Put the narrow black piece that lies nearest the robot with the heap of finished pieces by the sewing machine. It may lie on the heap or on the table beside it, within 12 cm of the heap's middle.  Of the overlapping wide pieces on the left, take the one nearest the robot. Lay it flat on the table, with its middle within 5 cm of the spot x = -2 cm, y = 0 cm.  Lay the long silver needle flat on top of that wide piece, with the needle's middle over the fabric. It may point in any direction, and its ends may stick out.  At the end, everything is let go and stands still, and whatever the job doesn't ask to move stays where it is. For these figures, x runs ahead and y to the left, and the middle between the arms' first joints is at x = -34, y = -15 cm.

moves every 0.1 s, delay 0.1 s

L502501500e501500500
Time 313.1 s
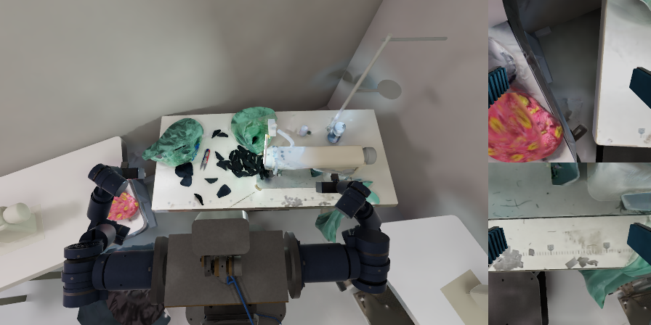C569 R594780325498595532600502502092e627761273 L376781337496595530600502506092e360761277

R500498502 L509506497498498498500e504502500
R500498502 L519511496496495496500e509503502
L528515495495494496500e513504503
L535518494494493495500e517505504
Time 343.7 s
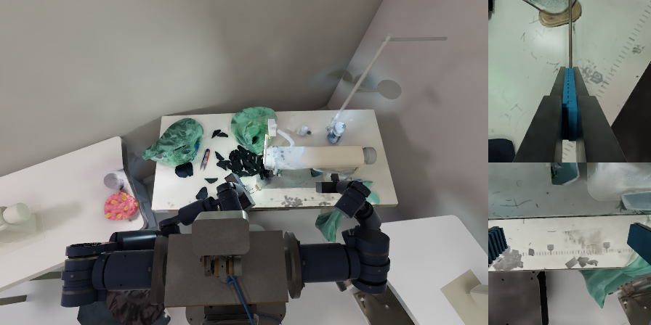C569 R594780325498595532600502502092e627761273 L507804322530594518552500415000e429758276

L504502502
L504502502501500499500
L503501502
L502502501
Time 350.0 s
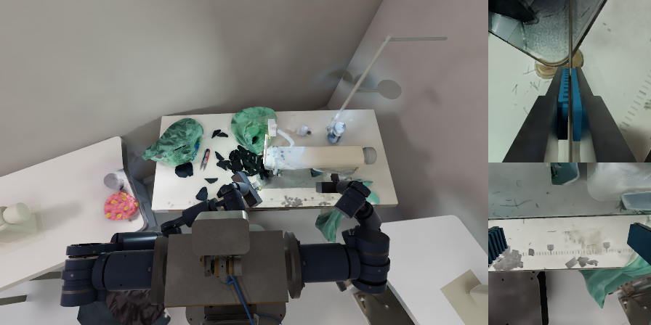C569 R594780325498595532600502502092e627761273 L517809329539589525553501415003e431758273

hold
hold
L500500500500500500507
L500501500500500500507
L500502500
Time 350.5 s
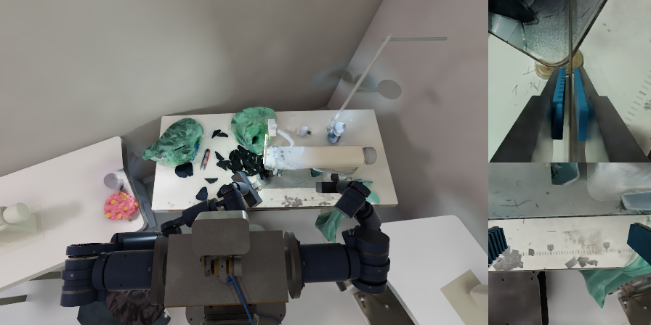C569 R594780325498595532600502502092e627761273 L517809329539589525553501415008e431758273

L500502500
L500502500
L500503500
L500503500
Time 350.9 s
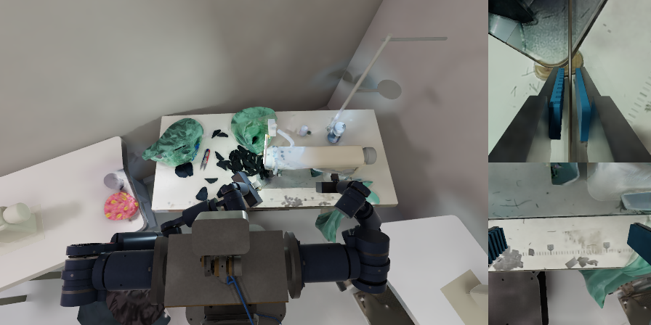C569 R594780325498595532600502502092e627761273 L518809329539589525553501415009e431758273

L500502500
L500502500
L500502500
L500502500
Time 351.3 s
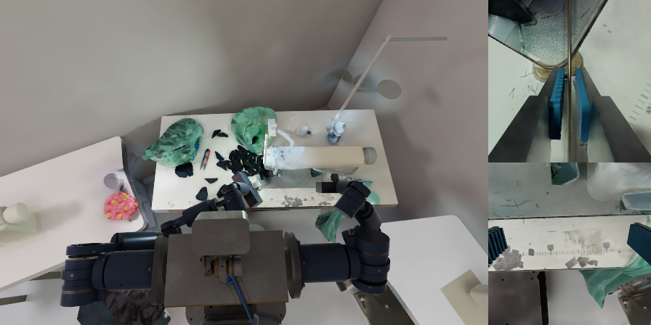C569 R594780325498595532600502502092e627761273 L518809329539589525553500415009e431758273

L500502500
L500502500
L500502500
hold
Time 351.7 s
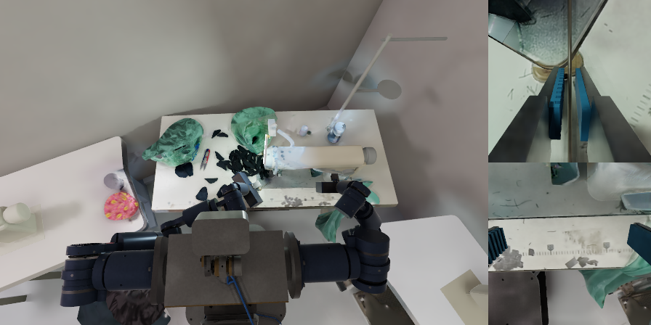C569 R594780325498595532600502502092e627761273 L518810329539589525553500415009e431758273

L500500500
hold
L500500499
L499499499
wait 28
R500500500500500500473 L500494500
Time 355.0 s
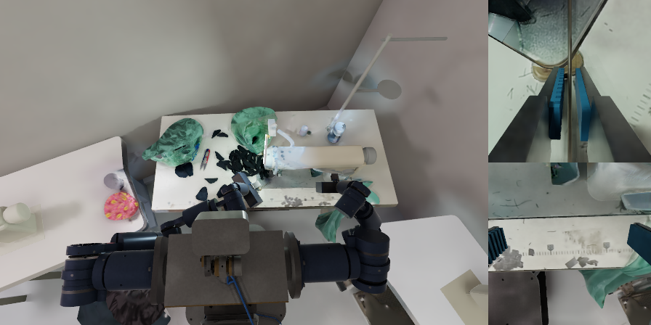C569 R594780325498595532600502502092e627761273 L518810329539588525553500415009e431758273

R500500500500500500473 L500488500
R500500500500500500490e515490499 L500490500
R500500500500500500474e520487498 L499490499500500500519
R501500500500500500475 L498487499500500500519
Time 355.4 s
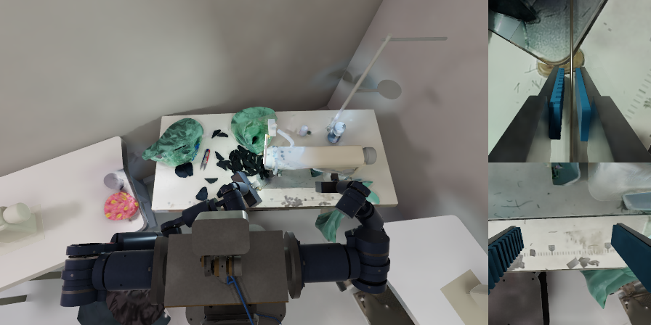C569 R594780325498595532600502501058e630759273 L517808329538589525553501415016e431758273

R500500500500500500492 L498486499
L498487498
Re520485498 L498489498
Re521484498 L498491499
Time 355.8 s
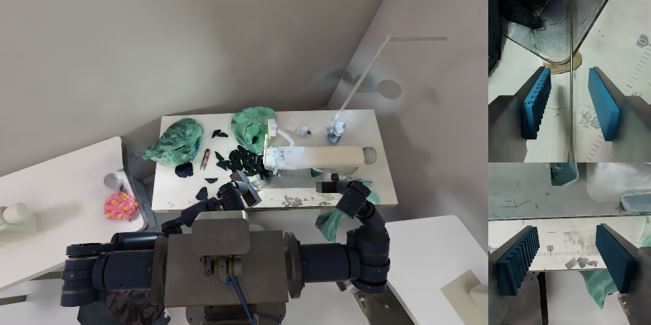C569 R594780325498595532600502502043e631758273 L516802328538589525553501415028e432758274

R501500499500500500477 L497491498500500500540
R500501499500500500477 L496492498500500500540
R499501499500500500493 L497493498500500500540e495500505
Re514487500 L497494498500500500525e495500506
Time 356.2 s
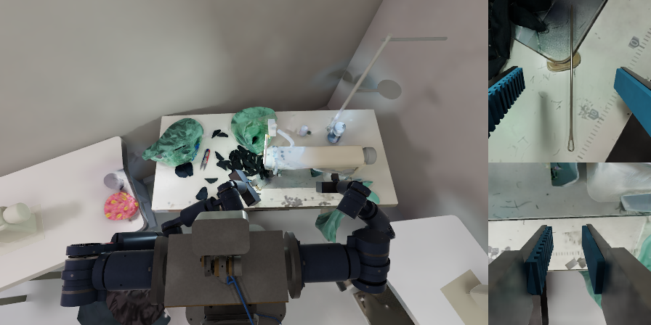C569 R594780325498595532600502502022e635755273 L515798327539589525553500415075e432757274

Re514487500 L497495499500500500510
L498495498
L498495498
L498496499
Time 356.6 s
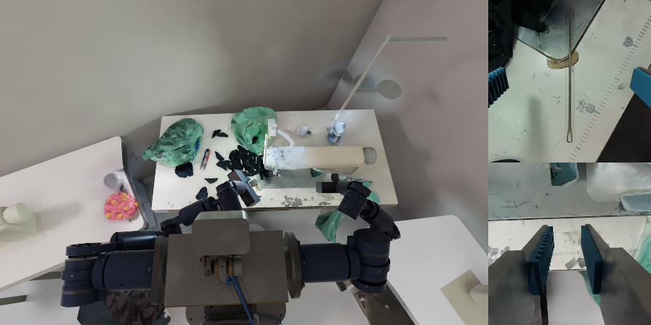C569 R594780325498595532600502502021e638753273 L514795326539589525553501415092e431757275

L498496499
Re509491501 L498496499
Re508491501 L498497499
L499497499
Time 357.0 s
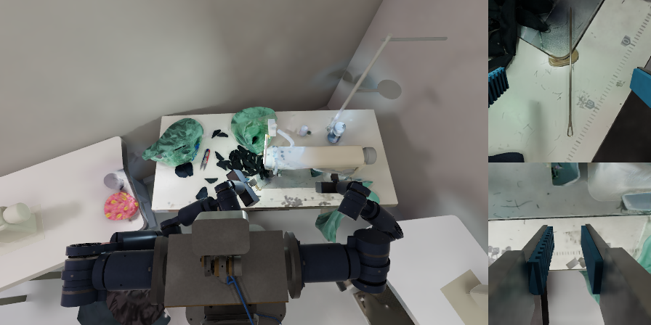C569 R594780325498595532600502501021e640751273 L513794326539589525553501415092e431757275

L499497499
L499498499
L500498499
L499498499e496500505
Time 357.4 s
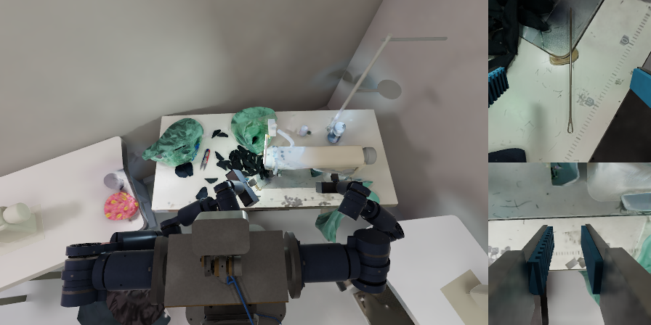C569 R594780325498595532600502502021e640751273 L512793326539589525553501415092e431757275

L499498499e496500505
L499498500
Re505495501 L499498500
Re505494501 L499498499
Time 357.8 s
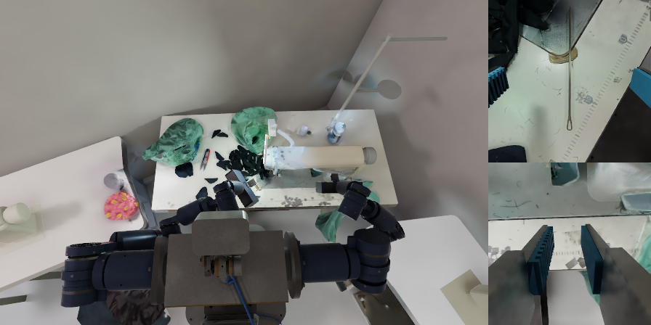C569 R594780325498595532600502502021e641750273 L512792325539589525553500415092e430757276

L500498499
L500498500
L499498499
L499498499
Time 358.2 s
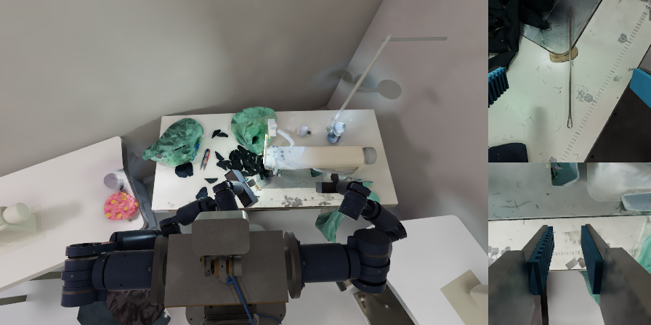C569 R594780325498595532600502502021e642749273 L511791325539589525553501415092e430757276

hold
hold
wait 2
L493503500499499500500e496502502
L474511499494497502500e485506506
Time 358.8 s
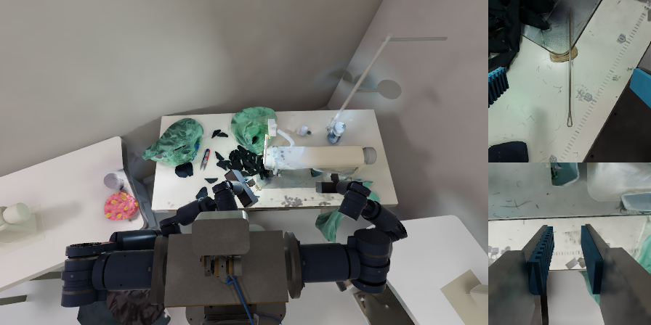C569 R594780325498595532600502502021e642749273 L511791325539589525553500415092e428758277

L449519499489494505500e471510511
L427520499487491507500e457512515
L407517499486490509500e444512518
L395506499487490509500e435507519
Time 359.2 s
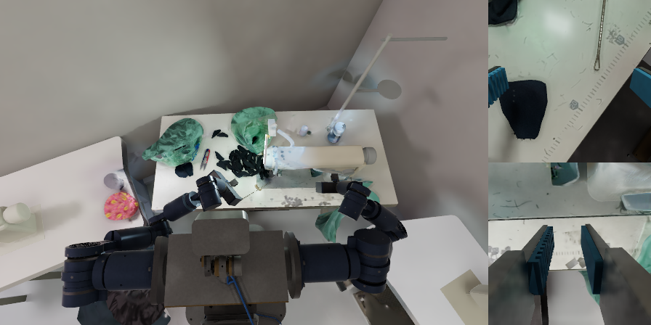C569 R594780325498595532600502502021e642749273 L486798323530594512562490422092e414762281

L388495497489491510500e431501519
L383486496492491512500e429494517
L390476495495493512500e432487515
L400472493498495512500e438483511
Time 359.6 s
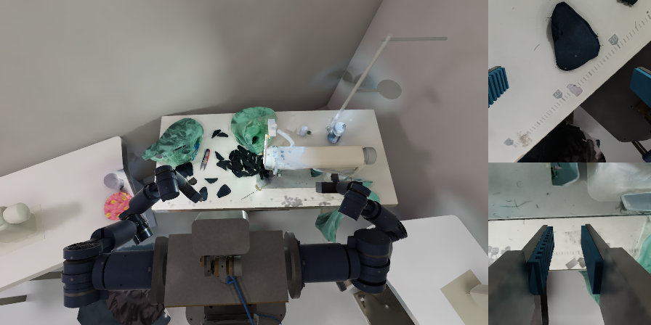C569 R594780325498595532600502502021e642749273 L438794319515599500574489434092e385761287

L415472493500496511500e448482507
L436477494501498509500e461485503
L461486496502499505500e477491501
L487495499e491497499
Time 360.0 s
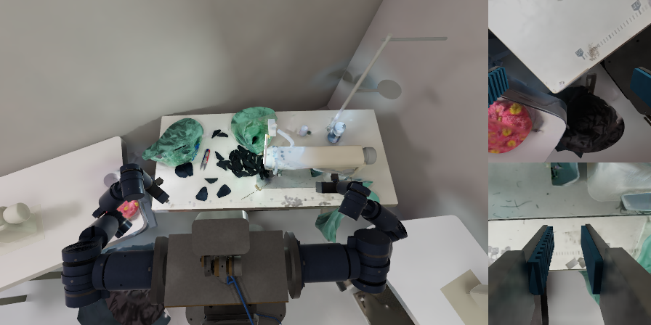C569 R594780325498595532600502502021e642749273 L406783315501600500579499438092e366755290

L498499500
hold
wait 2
R498501500499501501500e499500502
R492504499498502502500e495503505
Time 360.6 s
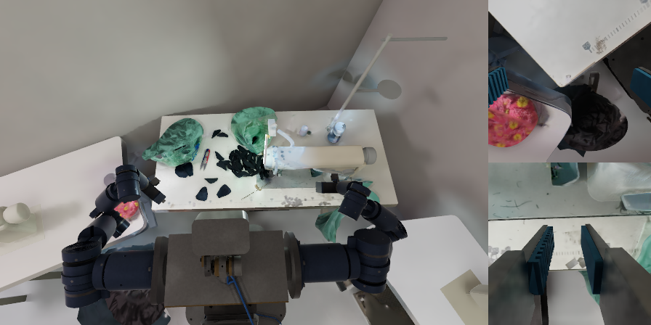C569 R594780325498595532600502501021e642749273 L404783315501600501579500438092e364754289

R484507498497503503500e489506509
R476510496495505505500e485508513
R469512494493507506500e480509516
R462513491492508506500e475510519
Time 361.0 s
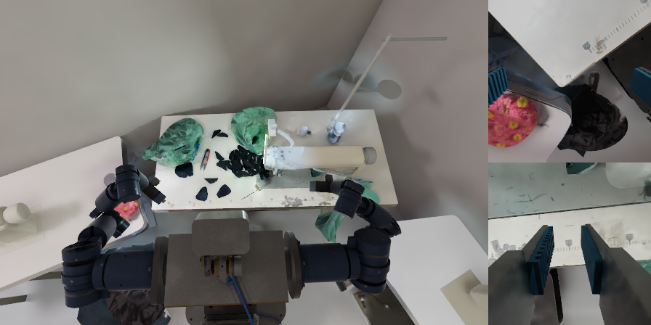C569 R586784324494596526599508494021e637752277 L404783315501600501579500438092e364754289

R458513489492508505500e471510520
R454512488491508505500e467510521
R452510486491509504500e463509521
R451508484491510503500e461507521
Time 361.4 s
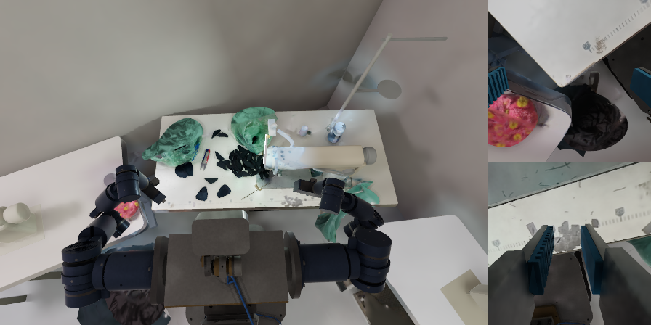C569 R568789318490598514597513478021e623756285 L404783315501600501579500438092e364754289

R452506482492509501500e460504520
R453503481493508500500e458503519
R457501481494508499500e458501516
R460499481495508498500e459498515
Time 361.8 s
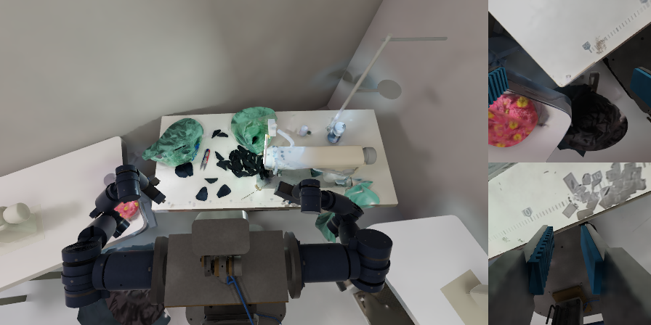C569 R548791309491600504592510462021e606757292 L404783315501600501579500438092e364754289

R463497481496507497500e460496513
R468496483497506497500e462496510
R472496484499506497500e467495507
R478497486500505497500e472495506
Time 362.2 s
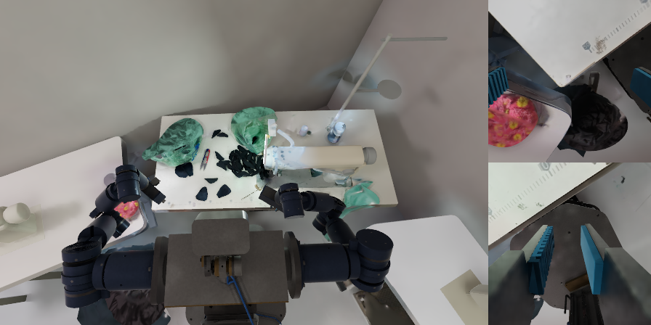C569 R533791301496600499587503450021e590756297 L404783315501600501579500438092e364754289

R483497490500503497500e478495504
R488497493500503498500e483496503
R493498496e491498501
R497499498e496499500
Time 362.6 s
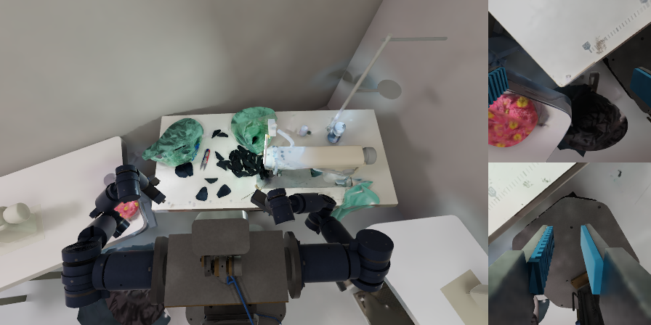C569 R527789297499600499584500446021e581754298 L404783315501600501579500438092e364754289

hold
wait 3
R497502502500502500500e498499500
R488506508499506500500e494498501
R478511516498510500500e489497502
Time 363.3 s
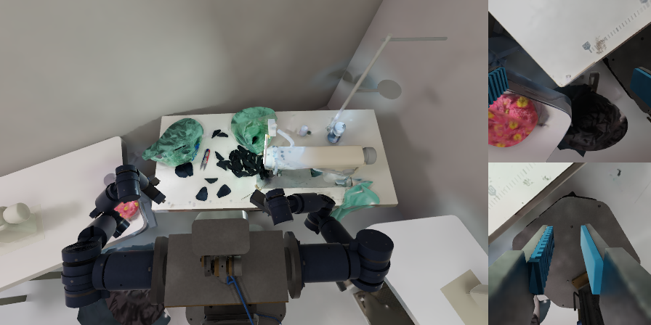C569 R525790297500600499582499443021e579754298 L404783315501600501579500438092e364754289

R472517524498514500500e486495502
R470521530499516501500e484495502
R471522533500516501500e483494501
R476523534501516499500e482493502
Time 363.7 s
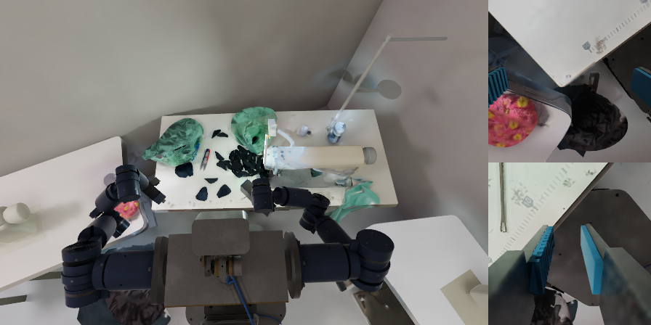C569 R513798308499600496568498427021e574752299 L404783315501600501579500438092e364754289

R482522533502514499500e485494501
R488517526502510499500e489496500
R494511516501506499500e493497500
R498503506e498499500
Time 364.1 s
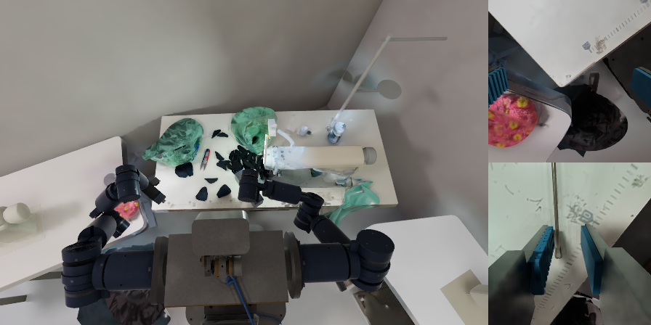C569 R506806319500600499554499416021e568750299 L404783315501600501579500438092e364754289

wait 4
R500501500
R500502500
R499502500
R500503501
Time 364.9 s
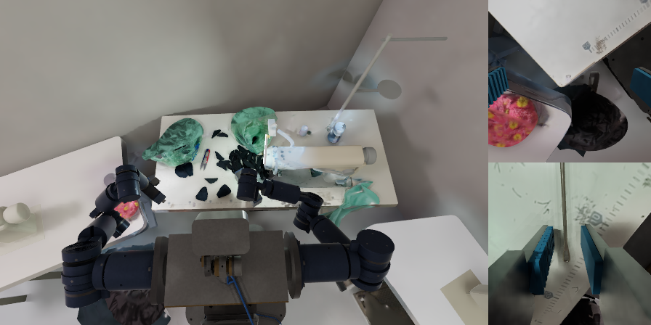C569 R506807321500600499553499415021e567749299 L404783315501600501579500438092e364754289

R500503501500499500500
hold
R500501500
R500502499
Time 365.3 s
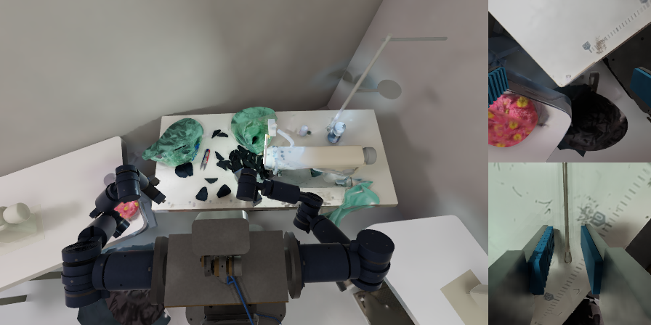C569 R505808321500600499553499415021e567749299 L404783315501600501579500438092e364754289

R500503499
R500503500
R500503500
R500503500
R500502500
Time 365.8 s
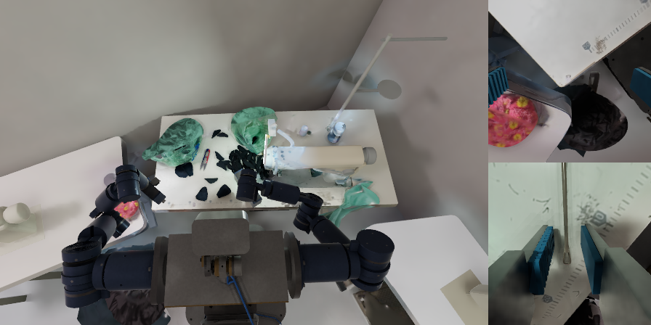C569 R505809320500600499553499415021e567750298 L404783315501600501579500438092e364754289

R500502501
R500503501
R500503500
R500503500
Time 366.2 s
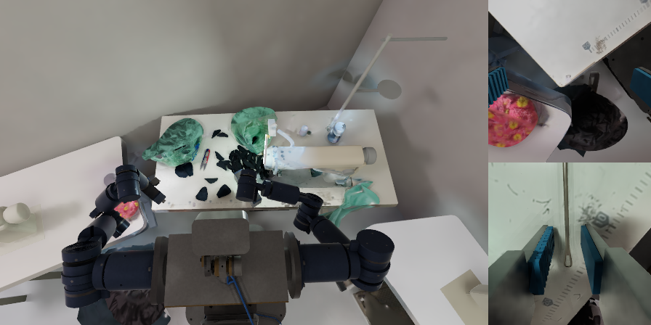C569 R505810321500600499553499415021e567750298 L404783315501600501579500438092e364754289

R500503500e504498503
Re504498503
hold
R500502500
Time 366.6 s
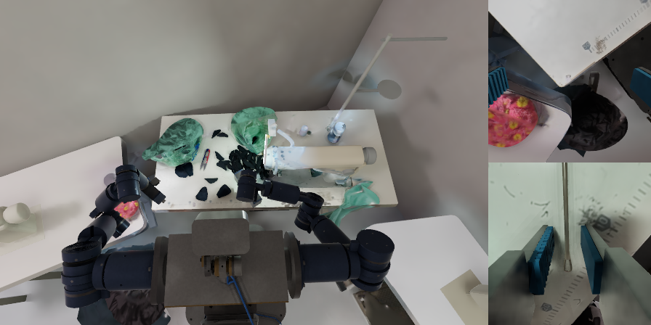C569 R505811321501600499553499415021e568750299 L404783315501600501579500438092e364754289

R500503500
R500503500
R500502500
R500500500
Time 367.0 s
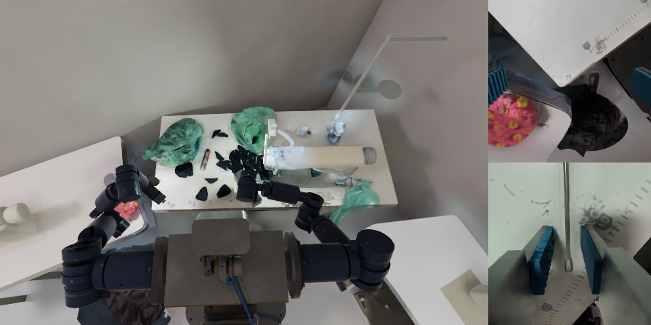C569 R505811321500600499554499416020e568750299 L404783315501600501579500438092e363754289

hold
R500500500
R500499500
R500498499
hold
R501500500500500500494
R500500500500500500494
R500500500500500500491
R500500500500500500491
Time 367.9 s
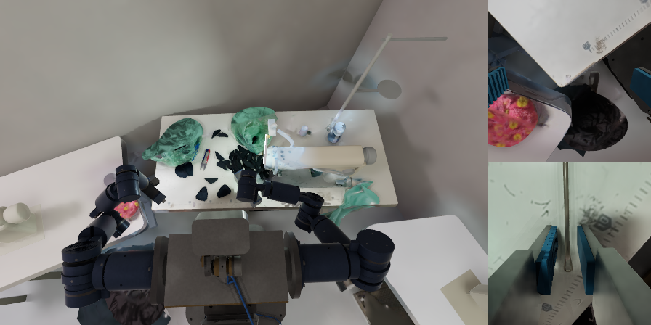C569 R505811321500600499554499416011e568750299 L404783315501600501579500438092e363754289

R500500500500500500495
hold
hold
hold
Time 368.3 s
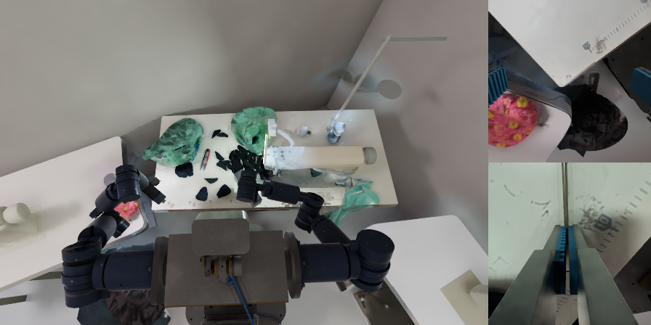C569 R505811321500600499554499416003e568750299 L404783315501600501579500438092e363754289

hold
R500497500500500500504
R500494500
R498487499
R497481498
R490473494
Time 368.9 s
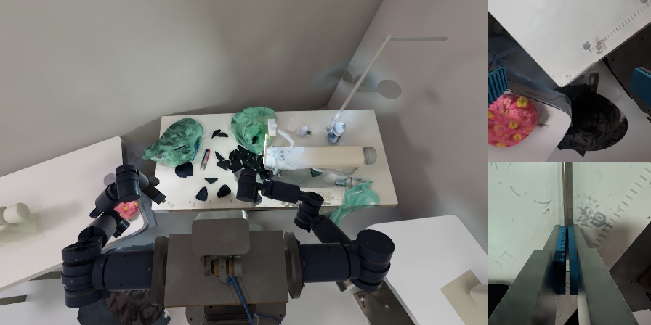C569 R505807321501600499553499415003e567748300 L404783315501600501579500438092e363754289

R483467491
R489480494
R497495499
hold
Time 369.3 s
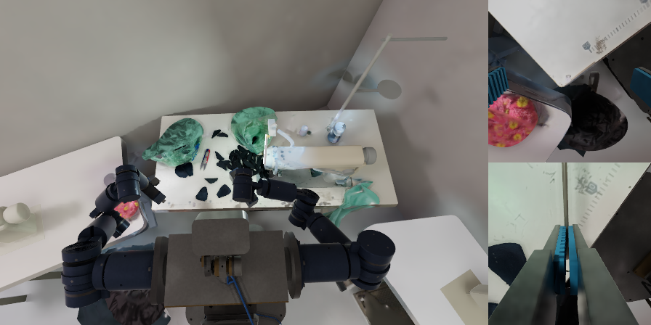C569 R500797318500600500554500416003e562744301 L404783315501600501579500438092e363754289

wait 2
R498500499500499500500e499500500
R492501499500495501500e498499500
R485502498499490503500e496498500
R480503496499486505500e495497500
R475503495500483506500e494496500
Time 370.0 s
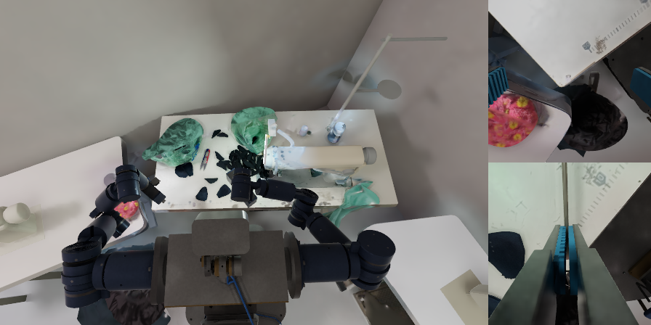C569 R497798317497600498562500422003e561744301 L404783315501600501579500438092e363754289

R470503494501481506500e491495500
R467503494501479507500e489494499
R465503494501477508500e489494499
R464502493502476508500e489493499
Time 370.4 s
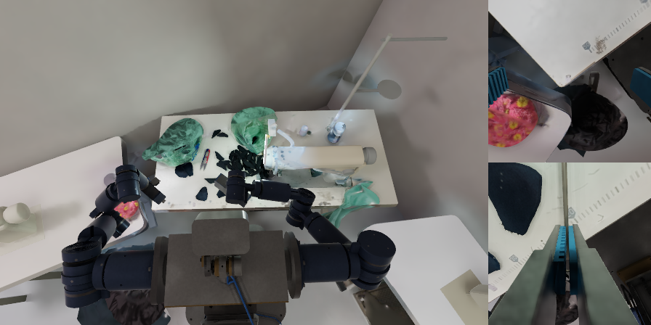C569 R483800314488599497583509445003e557742301 L404783315501600501579500438092e363754289

R464501493503476508500e488493499
R464501494504477509500e489493498
R466500494505478509500e490494498
R468499495505480508500e490493498
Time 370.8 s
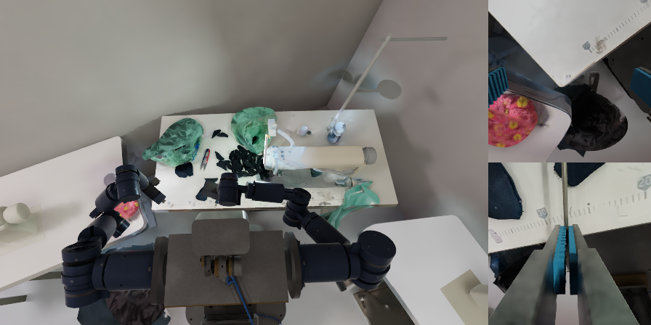C569 R468800311476597495595523479003e552739300 L404783315501600501579500438092e363754289

R472499496505482507500e490493498
R476498496505484506500e492495498
R480498497504487505500e493495498
R485498498503491504500e495497499
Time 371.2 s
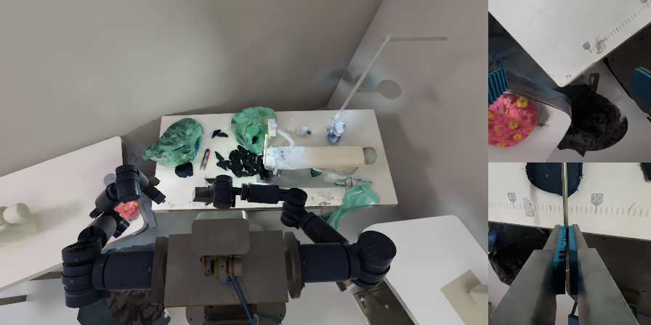C569 R456800309467594494594533507003e549736299 L404783315501600501579500438092e363754289

R492499499502495502500e498498499
R498500500e499499500
hold
hold
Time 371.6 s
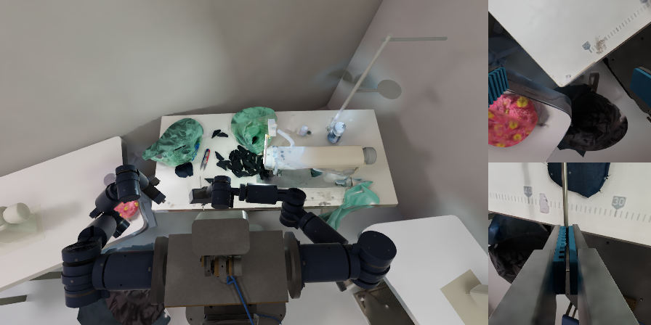C569 R453800308465593494592536514003e548736299 L404783315501600501579500438092e363754289

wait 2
R499506501
R499512502
R500513502
R500510501
R499510500
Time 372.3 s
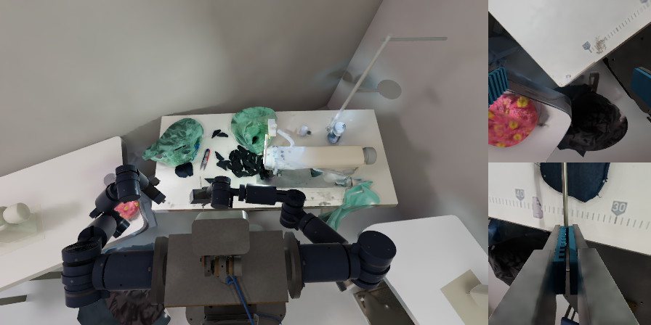C569 R453804309465593494592536514003e547737298 L404783315501600501579500438092e363754289

R499512500
R500510500
R500507500
R500505500
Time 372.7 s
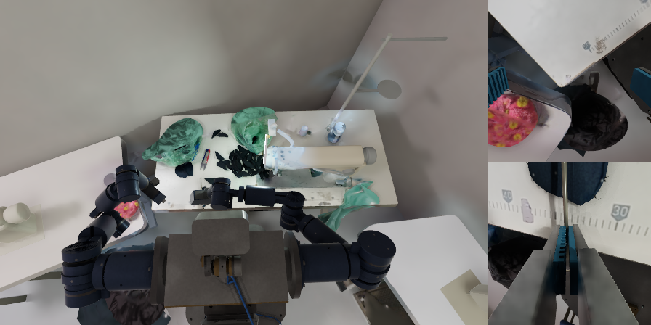C569 R453808309465593494592536514003e547738296 L404783315501600501579500438092e363754289

R500504500e502498503
R500502500500500500514e502497504
R500500500500501500512
hold
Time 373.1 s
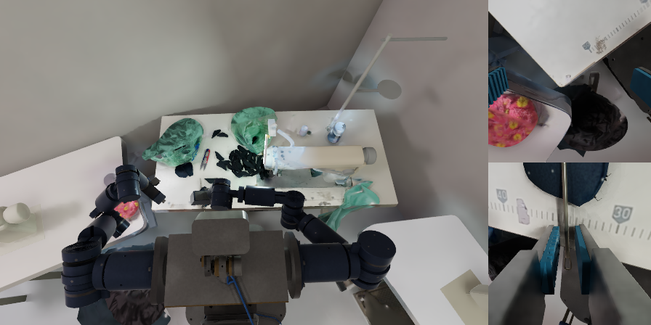C569 R453810309465593494592536514014e547737297 L404783315501600501579500438092e363754289

hold
hold
hold
R501494500500500500506
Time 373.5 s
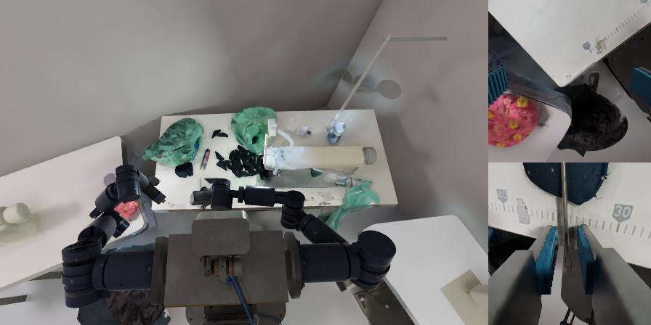C569 R453809309465593494592536514015e547737297 L404783315501600501579500438092e363754289

R500488500500500500506
R505478499500500500531
R510468498500500500530
R522464497501500494540
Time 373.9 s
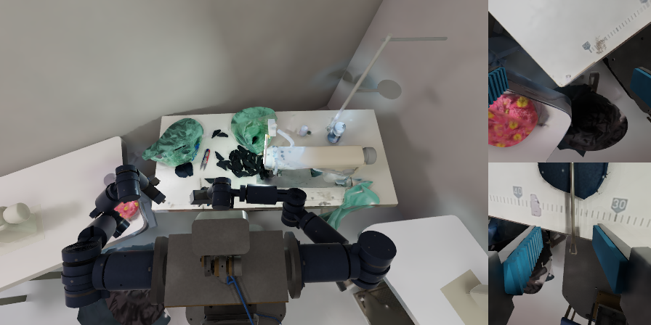C569 R454802308465593494592536514044e548735299 L404783315501600501579500438092e363754289

R534463495501500488540
R536462495502500486524
R536461495502499485500
R519477498502499491500e491490499
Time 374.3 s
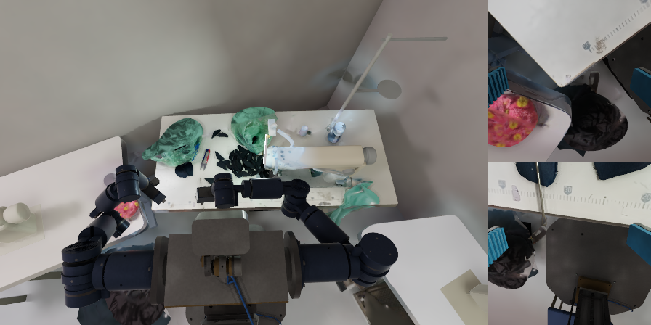C569 R468786307482598496597519514091e549728305 L404783315501600501579500438092e363754289

R504495500e495504495
hold
hold
hold
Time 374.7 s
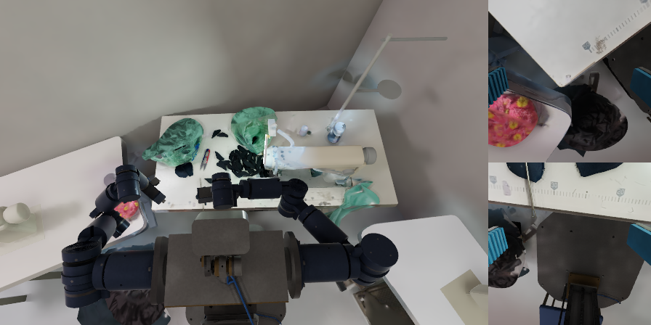C569 R471782307486599497598514515091e547726304 L404783315501600501579500438092e363754289

hold
hold
hold
hold
